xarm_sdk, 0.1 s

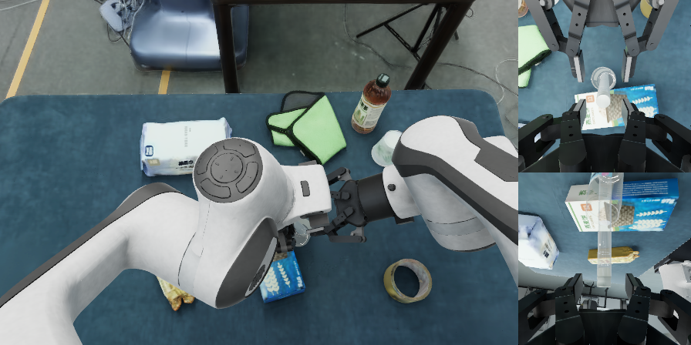R 360 -151 222, -3 78 -62, -99 -11 -10, 50. L 351 -100 247, 12 -24 -96, -99 -11 -10, 42. Camera 167 -51 885, 40 0 -92, -4 -100 -1
right.set_servo_cartesian([360.2, -150.6, 222.4, -171.0, 51.0, -76.5])
right.set_gripper_position(496)
left.set_servo_cartesian([351.0, -99.9, 246.8, -174.1, -14.4, -85.3])
left.set_gripper_position(418)

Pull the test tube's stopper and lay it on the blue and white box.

right.set_servo_cartesian([362.4, -143.7, 190.2, -172.9, 49.8, -78.0])
right.set_gripper_position(495)
left.set_servo_cartesian([354.1, -102.0, 232.7, -174.6, -14.3, -85.2])
